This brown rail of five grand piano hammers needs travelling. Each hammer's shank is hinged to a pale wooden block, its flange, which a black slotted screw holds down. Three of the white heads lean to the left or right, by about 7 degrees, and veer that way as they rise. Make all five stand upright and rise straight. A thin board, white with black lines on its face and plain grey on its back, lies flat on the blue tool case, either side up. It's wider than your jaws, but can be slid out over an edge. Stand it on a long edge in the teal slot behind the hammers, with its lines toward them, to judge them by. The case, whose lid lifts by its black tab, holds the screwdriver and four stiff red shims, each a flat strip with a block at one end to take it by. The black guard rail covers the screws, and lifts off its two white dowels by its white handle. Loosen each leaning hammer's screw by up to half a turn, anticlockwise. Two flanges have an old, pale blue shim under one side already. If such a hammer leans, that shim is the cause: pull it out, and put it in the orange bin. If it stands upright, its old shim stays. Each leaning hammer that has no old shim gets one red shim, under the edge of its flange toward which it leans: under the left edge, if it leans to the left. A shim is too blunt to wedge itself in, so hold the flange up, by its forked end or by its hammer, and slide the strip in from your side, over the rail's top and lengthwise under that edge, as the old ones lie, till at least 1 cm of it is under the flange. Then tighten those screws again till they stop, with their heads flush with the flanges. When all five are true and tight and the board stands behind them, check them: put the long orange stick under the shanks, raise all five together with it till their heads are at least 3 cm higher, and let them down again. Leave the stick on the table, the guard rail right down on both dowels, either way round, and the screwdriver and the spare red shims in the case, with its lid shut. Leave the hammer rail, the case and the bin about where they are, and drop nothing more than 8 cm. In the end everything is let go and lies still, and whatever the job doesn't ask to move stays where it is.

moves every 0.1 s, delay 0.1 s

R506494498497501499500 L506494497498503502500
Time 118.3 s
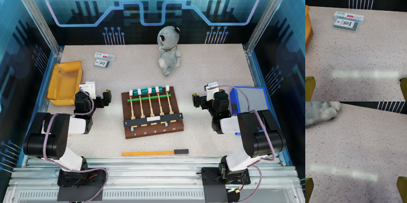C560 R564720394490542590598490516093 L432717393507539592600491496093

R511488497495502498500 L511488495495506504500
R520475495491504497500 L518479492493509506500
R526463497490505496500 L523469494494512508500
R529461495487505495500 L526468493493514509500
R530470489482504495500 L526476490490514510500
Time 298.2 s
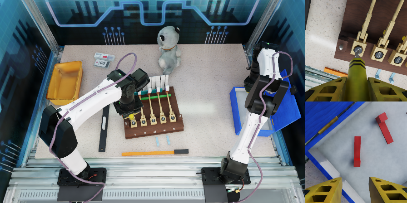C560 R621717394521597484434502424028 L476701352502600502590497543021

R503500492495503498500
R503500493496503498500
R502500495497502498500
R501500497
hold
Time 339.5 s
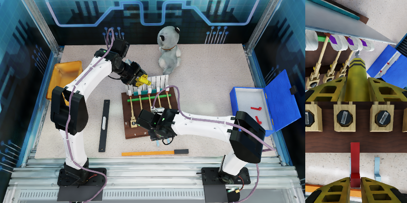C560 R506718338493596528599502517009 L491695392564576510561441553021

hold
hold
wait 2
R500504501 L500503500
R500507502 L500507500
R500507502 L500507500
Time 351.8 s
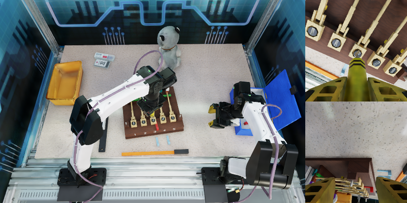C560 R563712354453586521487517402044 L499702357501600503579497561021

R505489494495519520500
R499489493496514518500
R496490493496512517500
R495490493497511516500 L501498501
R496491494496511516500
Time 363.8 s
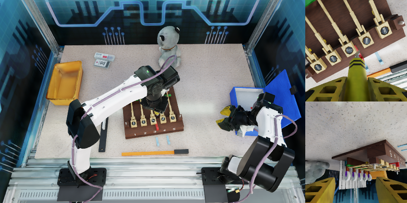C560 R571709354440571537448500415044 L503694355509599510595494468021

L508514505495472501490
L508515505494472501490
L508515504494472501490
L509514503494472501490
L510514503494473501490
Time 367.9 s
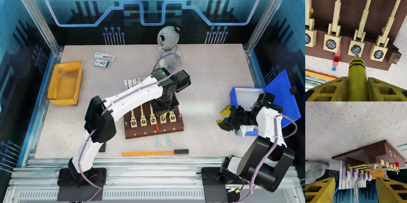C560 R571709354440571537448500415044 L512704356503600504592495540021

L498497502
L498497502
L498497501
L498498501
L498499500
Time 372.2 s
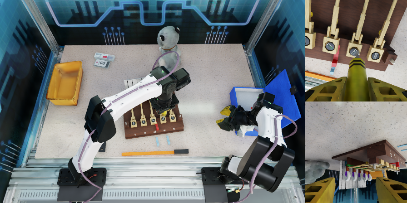C560 R571709354440571537448500415044 L512703358505600505591494540021

L501503499499500500490
L499504498
L497504496499500501490
L498502497
L501497499
L503495500
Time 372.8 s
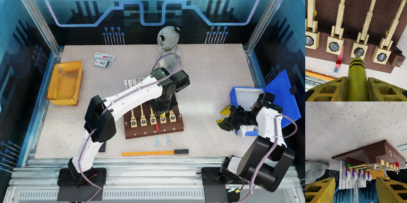C560 R571709354440571537448500415044 L510705357502600503592497540021

L503496500
L503498500
L503498500
L503498500
L502498500
L502498500
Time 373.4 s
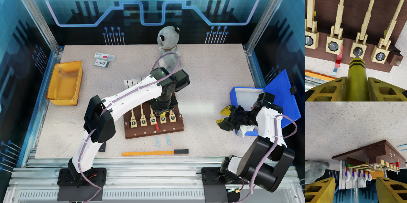C560 R571709354440571537448500415044 L511704357503600504592496540021

L501498500
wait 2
L502499499
L502499499
L503500499
L503500499
L502500500
L502500500
L502500500
L502500500
L502500500
L502500500
L502500500
L502500500
L502500499
L503500499
L503500498
L502500498
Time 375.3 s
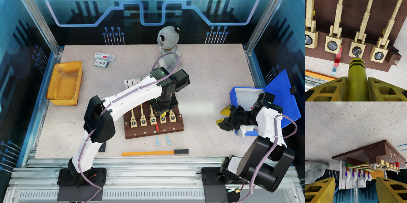C560 R571709354440571537448500415044 L511703357504600505591495540021

L501502498
L500502499
L500503500
L500504500
L500505500499500502490
L500506500
L500509500
L499512500497500503490
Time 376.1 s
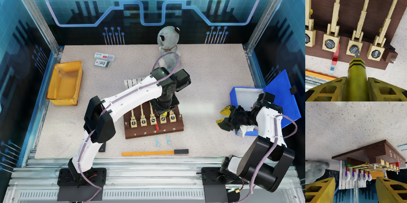C560 R571709354440571537448500415044 L512703357505600505591493540021

L499513500497500503490
L499513500497500503490
L499513500497500504490
L499513500497500504490
L499513500497500504490
L497514498497500504490
L496510498497500503490
L496505498
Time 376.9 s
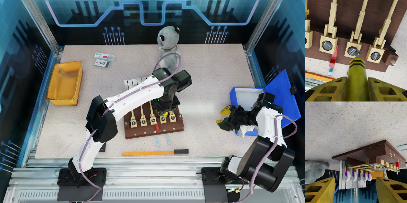C560 R571709354440571537448500415044 L513705357504600505591495540021

L496504498
L496504497
L496504497
L496504497
L497503498
L498501499
L498501499
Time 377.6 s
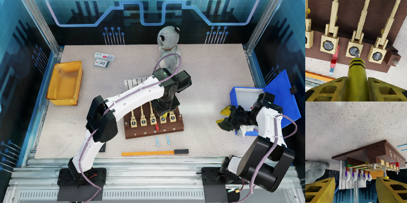C560 R571709354440571537448500415044 L513705357503600504591496541021

L498501498
L498501498
L498501498
L498501499
L498501499
L498501499
L498501499
L498501499
L498501498
L498501498
L497501499
L496501499
L496501499
L495500498
L495500498
L494500498
L494500499
L495500499
L495500499
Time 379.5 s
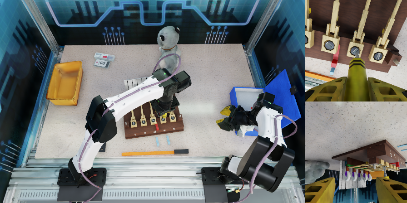C560 R571709354440571537448500415044 L512705357503600504591496541021

L495500500
L495500500
L496500500
L496500499
L496500500
L495499499500507502490
L495498499500513502490
L495498499500500501490
L495498499499484500490
L495498499499494501490
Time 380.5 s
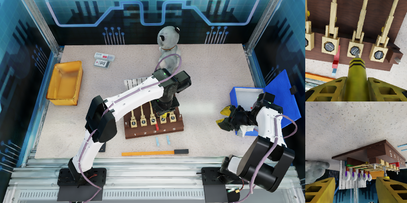C560 R571709354440571537448500415044 L512705357503600504593496537021

L495498499500510501490
L495498499500502501490
L495498499499487501490
L495498499499490501490
L495498499500499501490
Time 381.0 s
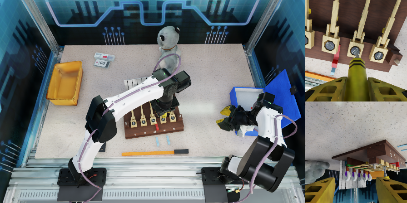C560 R571709354440571537448500415044 L512705357503600504591496541021

L495498499500503501490
L495498499500503501490
L496498499
L496498499
L495498499
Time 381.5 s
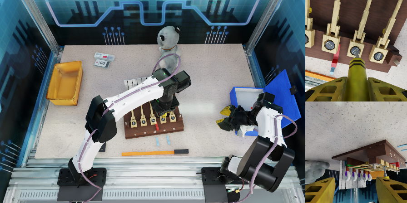C560 R571709354440571537448500415044 L512705357503600503591496541021

L495498499
L495498499
L495498499
L495498499
L494498500
L494497500
L493497501
L492497501
L492497501
L492497501
L493497502
L493497502
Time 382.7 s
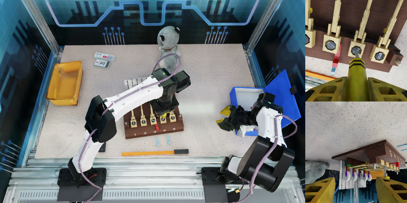C560 R571709354440571537448500415044 L512705356503600503591496540021

L493497502
L493497502
L493497502
L493497502
L493497502
L494497502
L494497502
L493497502
L493497502
L492497502
L493496503
L494494502
L494492502
L494494502
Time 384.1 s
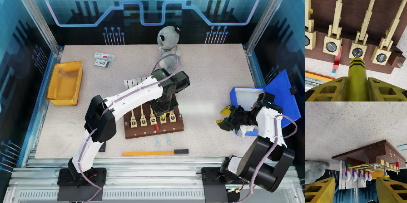C560 R571709354440571537448500415044 L511706357503600502591496540021

L495495502
L496496501500500501490
L497497502
L497498502
L498499501
L498499501
L498499501
L498499501
L498499501
L498499501
L498499501
L498499501
L498499501
L499501501500502501490
L500502501500504500490
L500502501501510500490
L500502501501514501490
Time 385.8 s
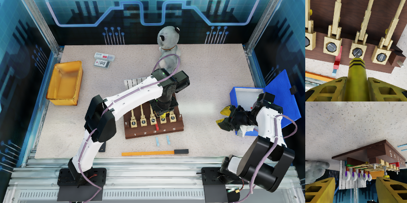C560 R571709354440571537448500415044 L511706357503600502592496539021

L500502501502534501490
L500502501502552502490
L500502501503566502490
L500502501503573502490
L500503501503563502490
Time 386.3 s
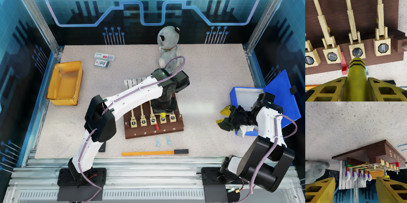C560 R571709354440571537448500415044 L511706357503600502599497490021

L501503501503551502490
L501503501503555502490
L501503501503563502490
L502503501503572502490
L502503500503576502490
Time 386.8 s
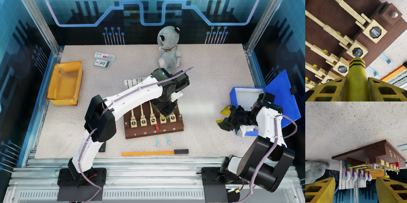C560 R571709354440571537448500415044 L511706357503600502568500427021

L502504500503565502490
L502504500502552501490
L502504499502555501490
L502505499502564502490
L503505499502556501490
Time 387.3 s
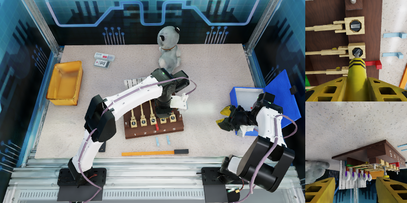C560 R571709354440571537448500415044 L511706357503600503501503400021

L502505498501545501490
L502505498501534501490
L502505498501529501490
L502505498500526501490
L502505498500524501490
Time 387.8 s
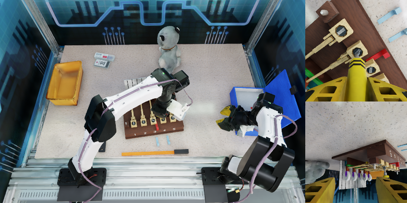C560 R571709354440571537448500415044 L511706358503600503453504412021

L502505497500524500490
L502505497500523501490
L502505497500523501490
L502505497500523501490
L500500500500500500490
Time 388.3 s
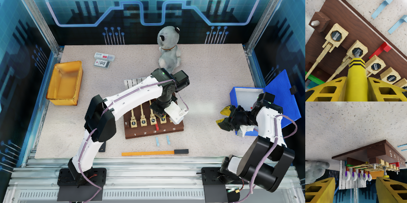C560 R571709354440571537448500415044 L511706358503600503433504426021

L500500500500500500490
hold
hold
hold
L501500500500497500490
L500500500500493500490
